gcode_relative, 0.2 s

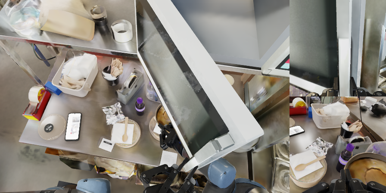R 345 -29 257, 55 62 -56, 82 -53 23, 4. L 151 -87 593, 85 -50 -18, -51 -86 -1, 21. Camera 77 -6 1040, 45 8 -89, 17 -99 0

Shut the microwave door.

T1 G91 G1 X0.2 Y-21.2 Z33.6 A0.5 B-0.3 C-3.4 S0.1
T2 G91 G1 X-11.3 Y36.5 Z0.2 A0.0 B-0.3 C-1.8 S0.0
